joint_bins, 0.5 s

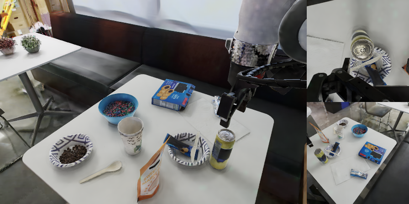R joints -1 -25 6 -154 5 128 12, 373 37 230, -3 3 -100, 22 97 2, 88. Camera 335 477 584, 45 -66 -61, -83 -56 -1

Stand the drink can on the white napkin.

127 140 129 121 125 147 129 255
